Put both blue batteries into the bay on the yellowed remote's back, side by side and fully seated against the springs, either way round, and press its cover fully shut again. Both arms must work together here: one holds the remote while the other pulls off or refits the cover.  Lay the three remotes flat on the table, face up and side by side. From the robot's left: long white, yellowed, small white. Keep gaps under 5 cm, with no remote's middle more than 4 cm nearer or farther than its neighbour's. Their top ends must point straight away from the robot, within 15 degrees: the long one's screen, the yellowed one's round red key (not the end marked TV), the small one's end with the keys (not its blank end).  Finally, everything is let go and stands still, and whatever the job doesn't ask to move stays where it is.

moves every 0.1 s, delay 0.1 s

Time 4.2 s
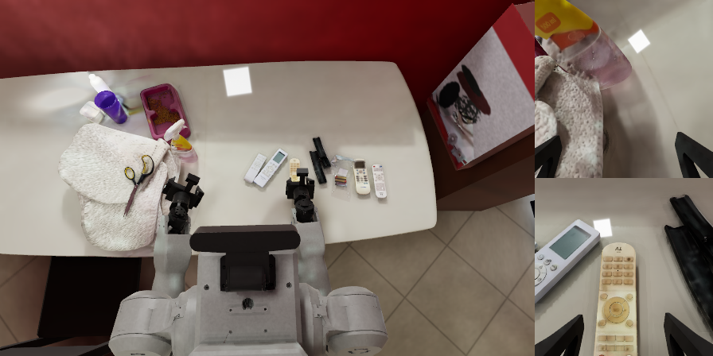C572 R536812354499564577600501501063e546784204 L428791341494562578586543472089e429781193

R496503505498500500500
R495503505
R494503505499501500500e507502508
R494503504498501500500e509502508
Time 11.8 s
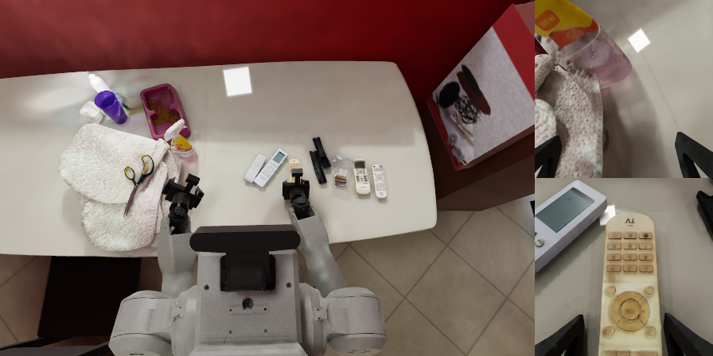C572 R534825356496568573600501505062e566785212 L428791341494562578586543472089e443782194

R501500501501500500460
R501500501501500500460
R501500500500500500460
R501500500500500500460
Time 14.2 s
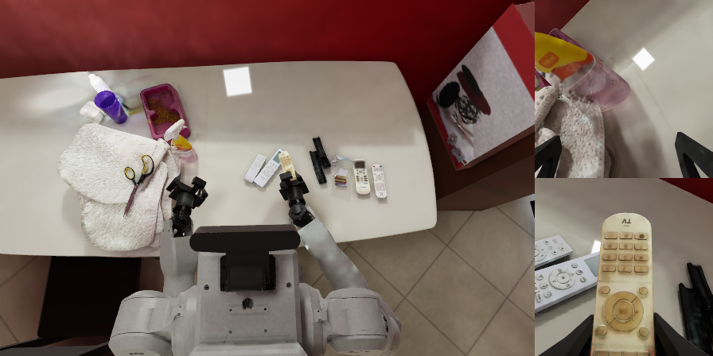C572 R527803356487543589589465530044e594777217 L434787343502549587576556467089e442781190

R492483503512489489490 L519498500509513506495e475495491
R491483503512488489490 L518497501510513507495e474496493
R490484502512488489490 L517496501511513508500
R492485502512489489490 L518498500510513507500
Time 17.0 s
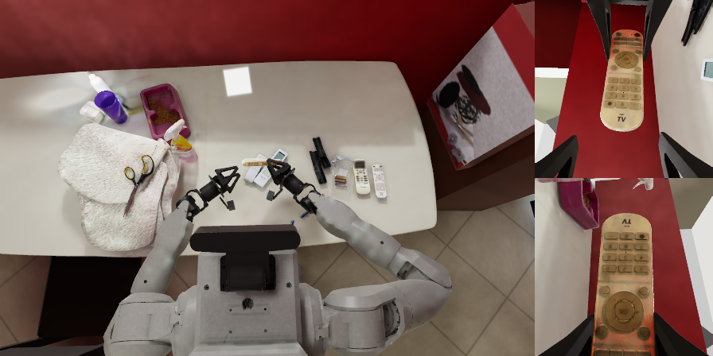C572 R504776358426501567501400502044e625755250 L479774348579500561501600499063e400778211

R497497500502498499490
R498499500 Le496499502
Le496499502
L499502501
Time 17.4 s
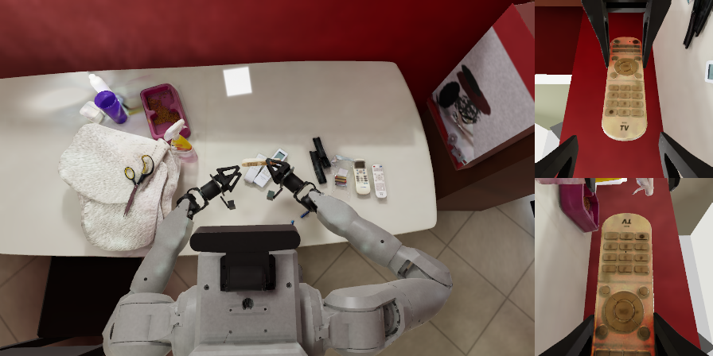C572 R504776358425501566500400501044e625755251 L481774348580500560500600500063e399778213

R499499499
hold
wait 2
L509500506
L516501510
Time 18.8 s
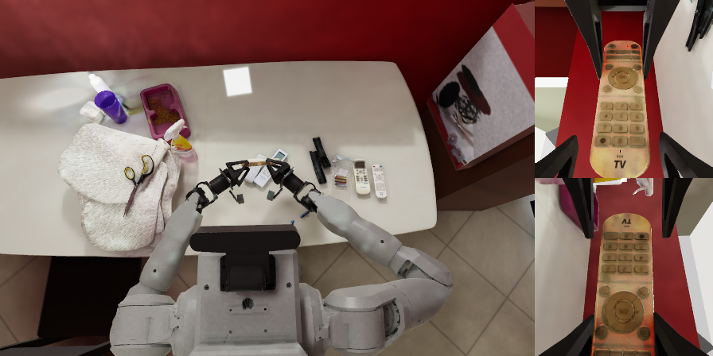C572 R504776358425500566500400501044e625755251 L488775354580500560500600501063e405781220

L507500504
L506499504
L504500504
L502500502500500500460
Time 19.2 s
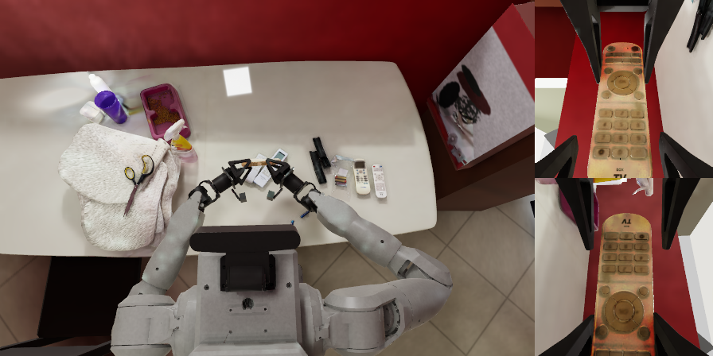C572 R504776358425500566500400501044e625755251 L490775355580500560500600501063e406782221

L501500501500500500460
L501501500500500500460
L501500500500500500460
L501500500500500500460
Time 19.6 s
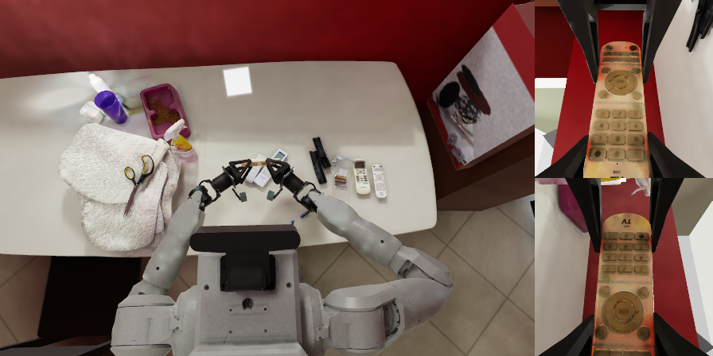C572 R504775358425500566500400500044e625755251 L490775356580500560500600500044e407782222

L501500500500500500460
hold
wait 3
R500500500500500500520
R500500500500500500520
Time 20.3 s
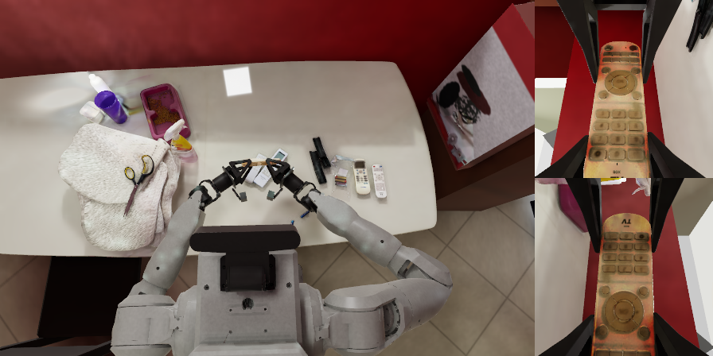C572 R504775358425500566500400500044e625755251 L490775356580500560500600500044e407782222

R500500500500500500518
hold
hold
hold
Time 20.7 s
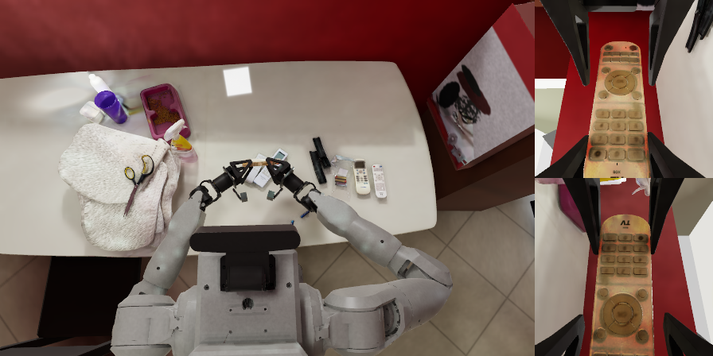C572 R504775358425500566500400500062e626754251 L491775356580500560499600500044e407782222

hold
R511499490
R522498480
R528499474
R522501481492499499500
R512496488485498501500
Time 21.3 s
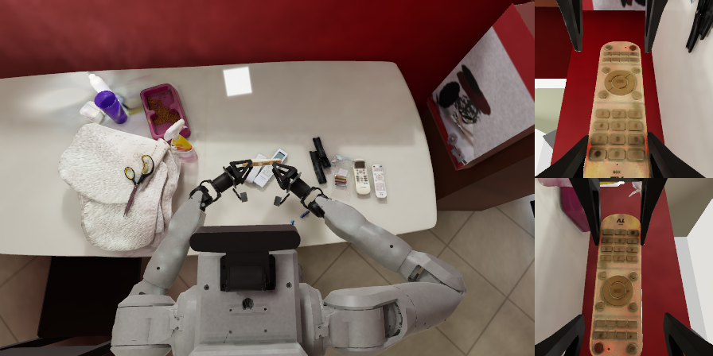C572 R512776351424503565500400504062e632747247 L491775356580500560500600500044e407782222

R505487494483497502494 L497498498507501502490
R503482497483496502494 L494496497515502504490
R501483498483496501492 L493496496517502506490
R503482500483497502500 L491499497516502507490
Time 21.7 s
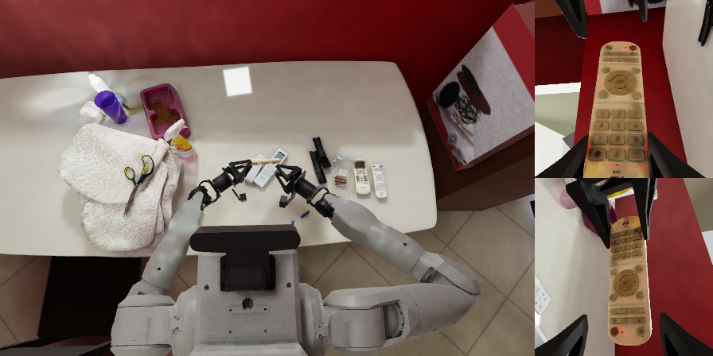C572 R514771349421518559501405531055e637740247 L489773355581494558495598517044e404781222

R501481500483497502494 L492496497517502505490
R501482499483496502500 L492495498517502505490
R500482500484496502494 L492496498517501505490
R500483501484497502500 L492495498517501506490
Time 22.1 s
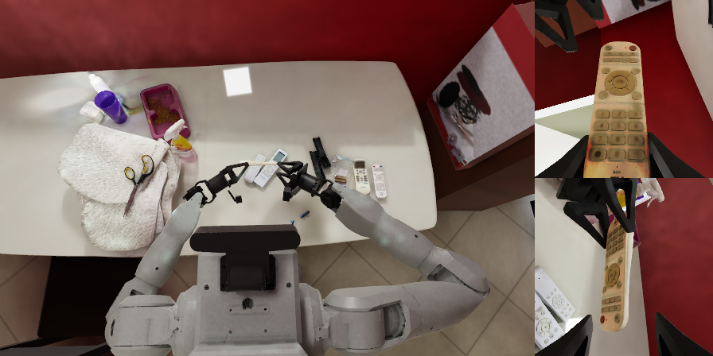C572 R514766348418529550501415552048e640736250 L487771353583487554489592538044e399779224

R498485501483497502494 L492496498516502506490
R496485500483497502500 L492496498517502505490
R495486501483498502494 L492495499517501505490
R494487503483498502500 L492495498517501505490
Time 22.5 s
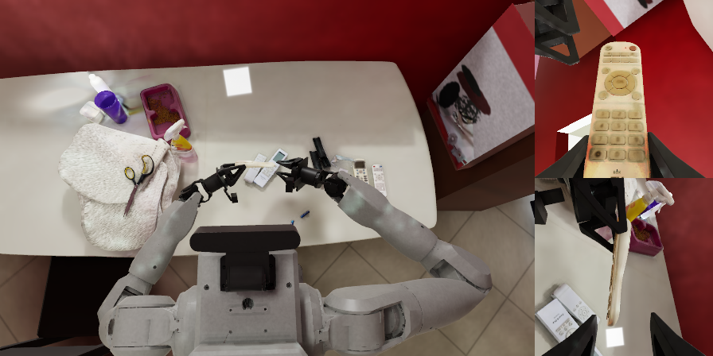C572 R513761347415539536499431573041e640734255 L484769352586482548483579560044e394777226

R489488503484498497500 L493495497517502505490
R485488504486499492500 L492495498517502506490
R478485505487500491500e478517534 L492495499517501506490
R473487504487499490500e473518539 L492495498518501505490
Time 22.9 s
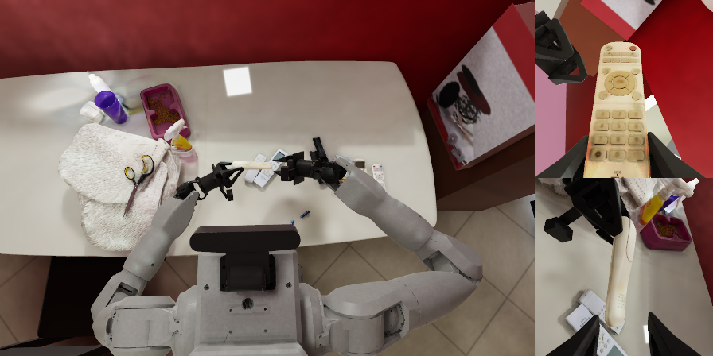C572 R509758348420556523492453588038e634737265 L482767350589478540479557579044e388774230

R467490503487499490500 L493496497517502505490e480487514
R466492504487499489500 L493495497517502505490e477484516
R466492507487499488500 L489494499518502506490
R465491507487499488500 L488492502518501506490
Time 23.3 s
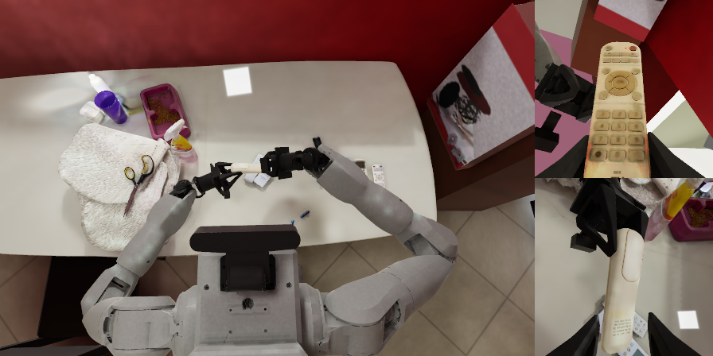C572 R497757346430571509485473595038e622742281 L480766347592476531478534591044e381769234

R466491506487499488500e461498553 L492494500516501505490e478482517
R469491506489499490500e464494548 L494496498513501503490e475479518
R473491506492500493500 L493496499511502504490
R485493505496500496500 L491494505508500503490
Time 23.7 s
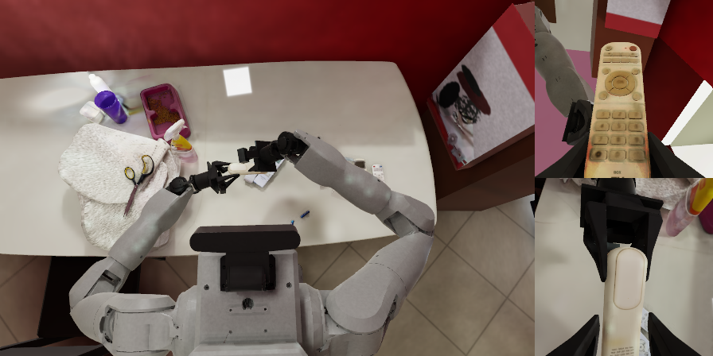C572 R487755346440580497481489598038e611742296 L479765346594477525479518596044e375764239

R492499504498500497500 L496496503506500502490e484484513
R494505502497501497500 L499497499505500501490e482482515
R492506501496500497500 L496497499506501502490
R490503499497499498500 L491492506506499501490
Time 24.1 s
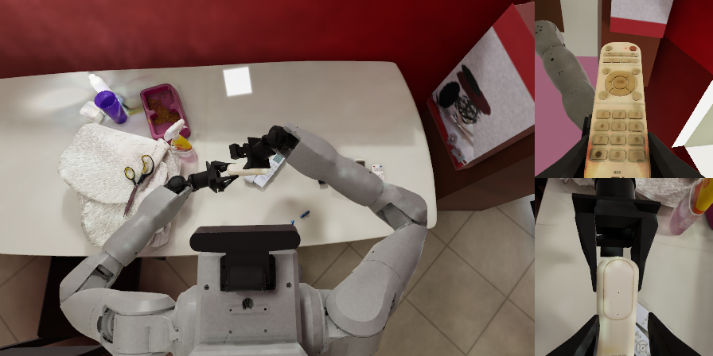C572 R483756347445583492480496598038e605740302 L477764346595478522480508598044e370759243

R491500502498500498500 L496495502505500501490e488486511
R493501502497501498500 L499498499505500501490e487484513
R493502502497501498500 L497497500505500502490
R495503500e497493508 L494493506504499501490
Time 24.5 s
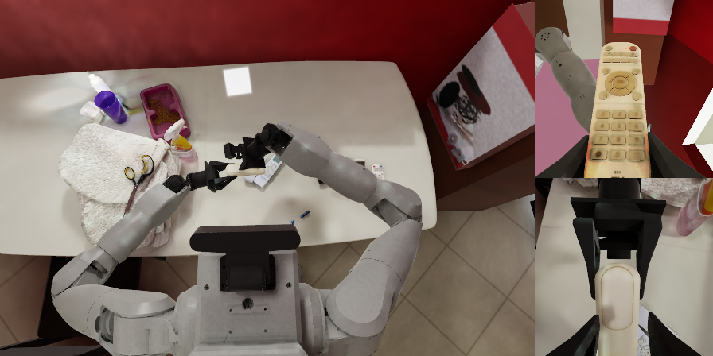C572 R480757347447584490480500598038e602739305 L476764345596478520480502598044e366755246

R497501500e500493506 L498496503e494492507
R500498502 Le495493506
R502498503 L499498501
R501499502 L498497502
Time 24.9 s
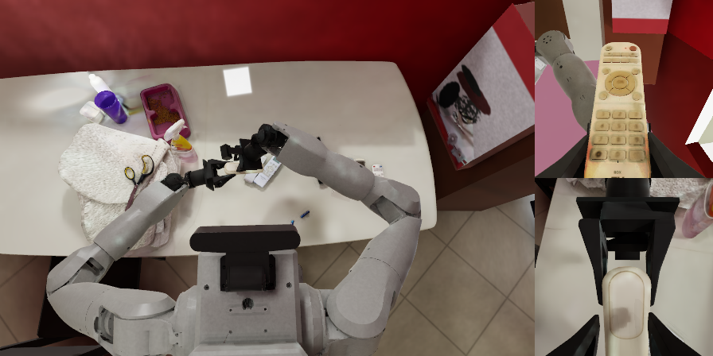C572 R478757346447584488479501598038e601738307 L475762347596478520480500598044e364752248

R501500502
hold
hold
hold
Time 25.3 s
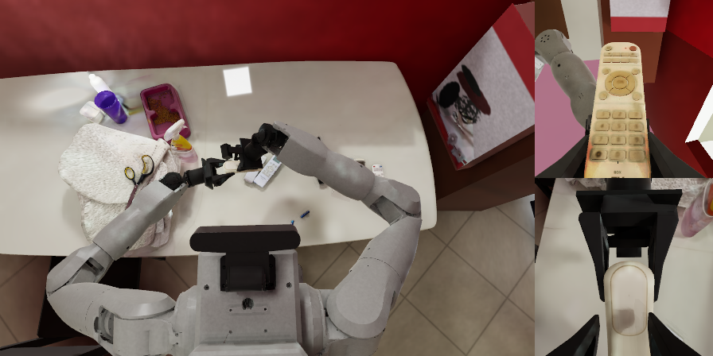C572 R479757346448584488480501598038e601738307 L475762347596478520480499598044e364752248

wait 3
R497503501501498499500
R493506502501497499500
R493508501
R493509497
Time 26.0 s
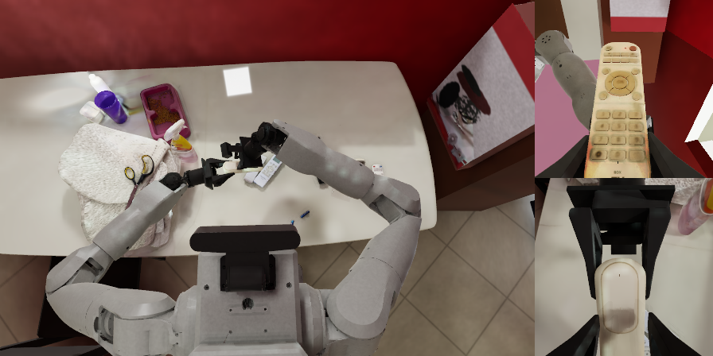C572 R478758348449585489479500598038e601737307 L475762347595478520479500598044e364752248

R495510497
R496510498
R497509498
R498507497
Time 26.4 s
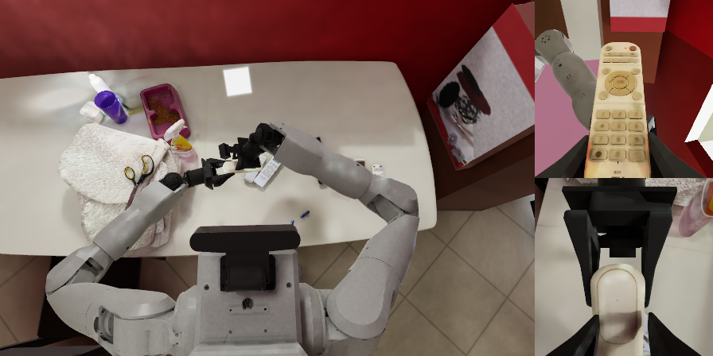C572 R477760348449585489479500598038e600738308 L475763346596478520479500598044e364752247

R498506497
R498505498e502498500
R498504498500500500463e502497501
R499503498500499500463
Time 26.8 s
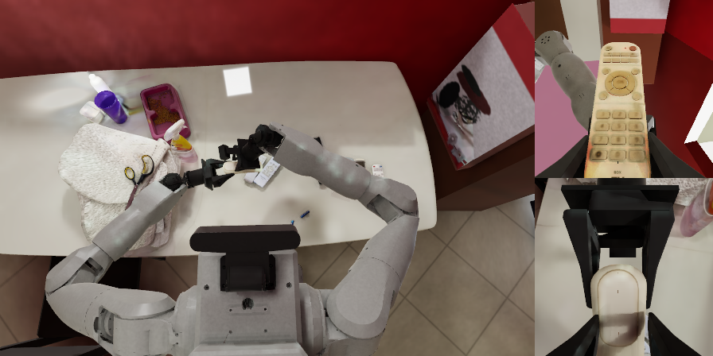C572 R476762347449585488478501598028e600739307 L474764346596479521479500598044e364752247

R500501500501500500473 L502497500
R500500500501500500473 L502498500
R500500500500500500473 L501498500
R501494501 L501498500
R503488500 L501498500
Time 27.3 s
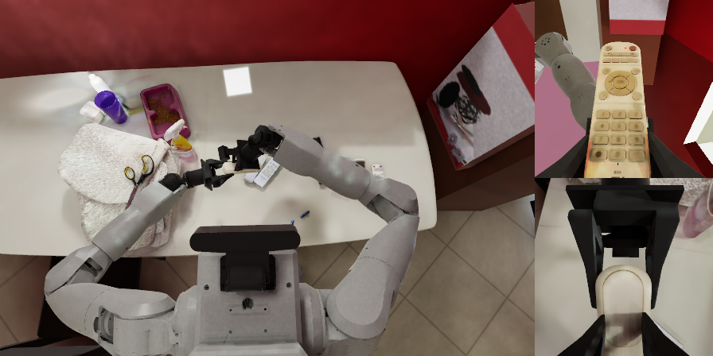C572 R476762347449585488478500598028e600738308 L474764347596479521479500598044e364752247

R505484500 L501499499
R506483501 L500502499
R509479502 L498505500
R512474503 L498505500
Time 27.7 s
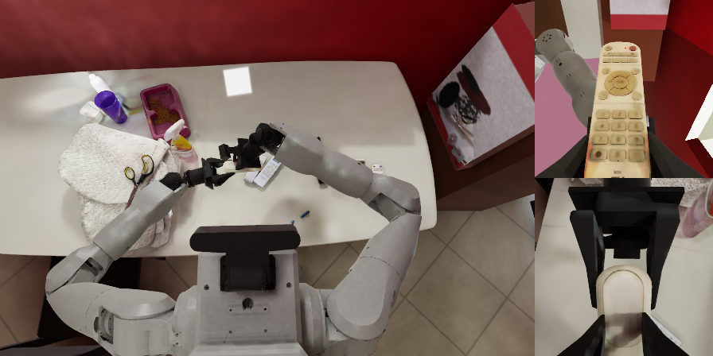C572 R478758347449585488478501597028e601735309 L476760347595476519480499598044e364752248

R509480503 L498505501
R504491502 L499503501
R501499497
R500501496
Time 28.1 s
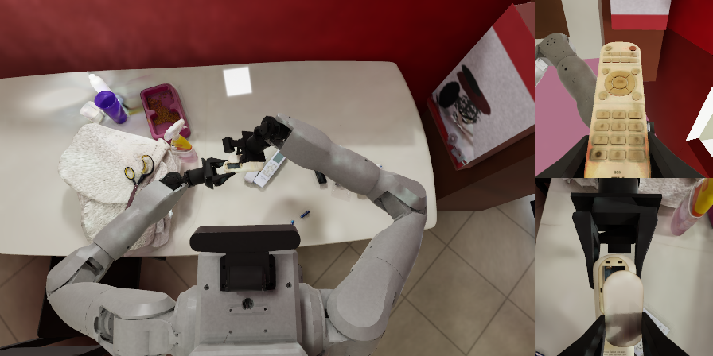C572 R481752350448585491479498598028e603732309 L476761347595477519480499598044e364752248

R500500496
R500500496
R500500497
hold
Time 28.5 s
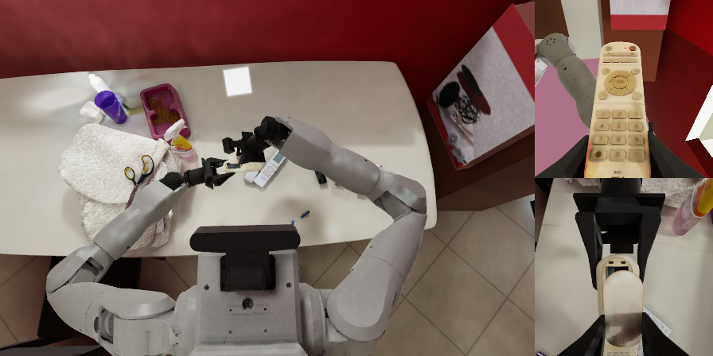C572 R481752349448585490479499598028e603732309 L476762347595477520480499598044e364752248

hold
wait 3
R511504491500500499490
R522509482501501498490
R531513478501502496490
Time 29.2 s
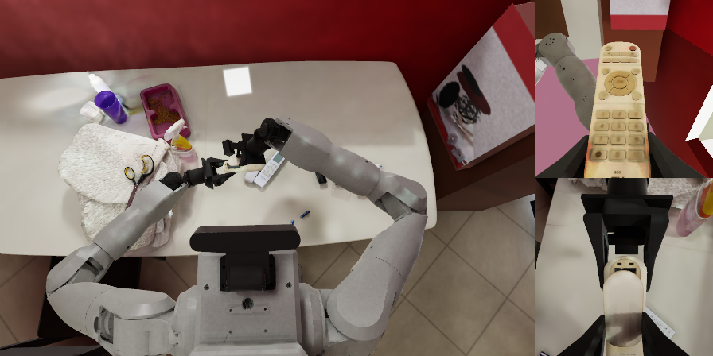C572 R483752345449585489477499597028e606732307 L476762347595477520480499598044e364752248

R524511487500502497490
R521511490501502497490
R522515486501502497490
R527519480500501497490
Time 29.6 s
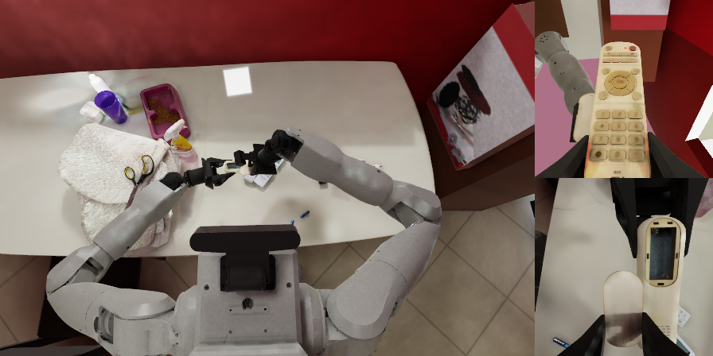C572 R491756340452587490480499598028e614732301 L476762347595477520480499598044e364752248

R522516488500501497490e520493483
R519520494501502497490e516493487
R518523496502502497490
R517523495501501497490
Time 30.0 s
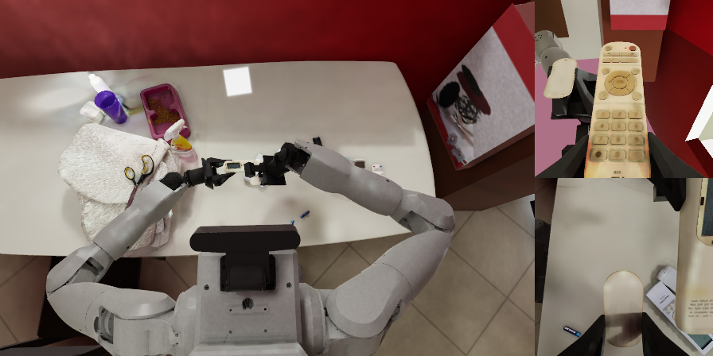C572 R500765335456589491482501598028e621731294 L476762347595477520480499598044e364752248

R518529496500501496490
R516534497501501496490
R515534499501502496490
R516536501500502496490
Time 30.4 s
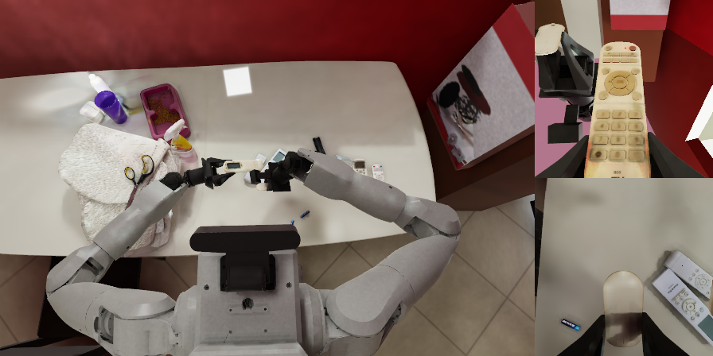C572 R505775333460591493483500599028e624732289 L476762347595477520480499598044e364752248

R516537502501502497490
R515537502501502497490
R511525500
R510525501500501497490
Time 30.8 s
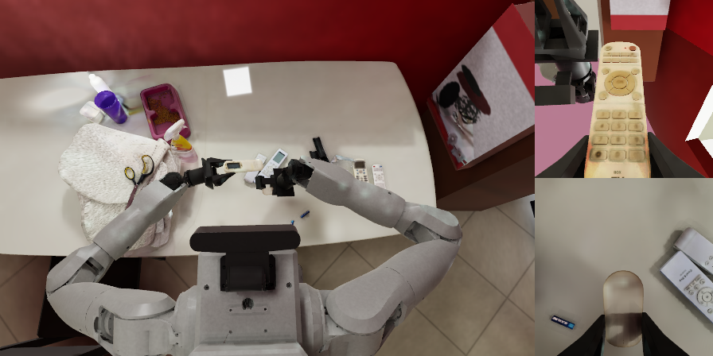C572 R511791332464593493485502599028e626734285 L476762347595477520480499598044e364752248

R512529504501501497490
R514536504501502496490
R511527500500501497490
R509526499500501498490
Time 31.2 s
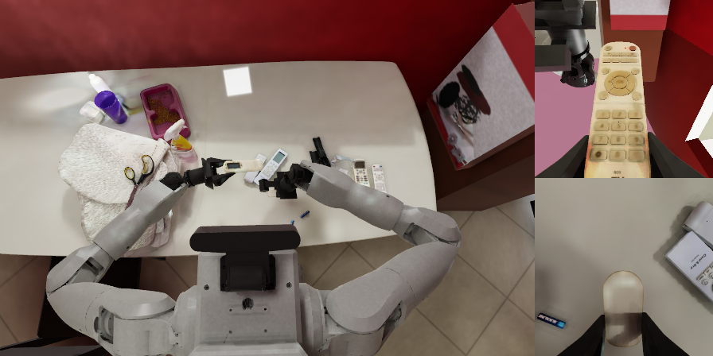C572 R516802332469595494487502599028e626736282 L476762347595477520480499598044e364752248

R511530503502501497490
R514536504502502496490
R511527500
R504526498
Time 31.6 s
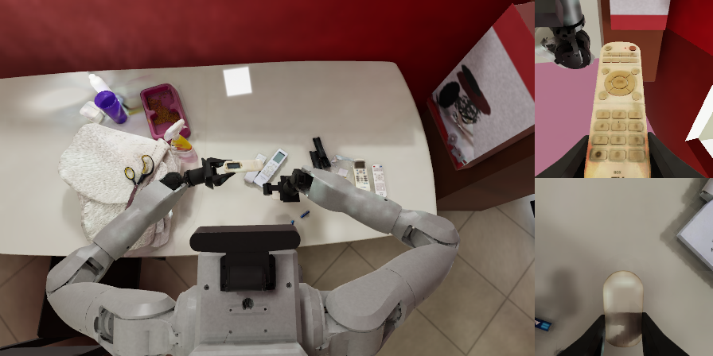C572 R521813333472596496490501599028e626739280 L476762347595477520480499598044e364752248

R501526502
R501524504
R501517501
R501512501
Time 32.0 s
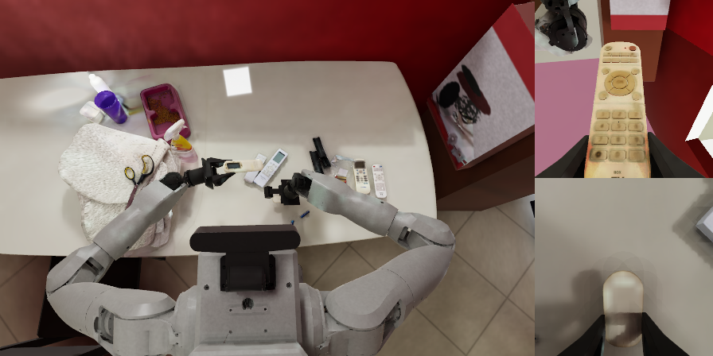C572 R521820333472596496489501599028e625741279 L476762347595477520480499598044e364752248

R500508502
R500507503
R500506502
R500505502
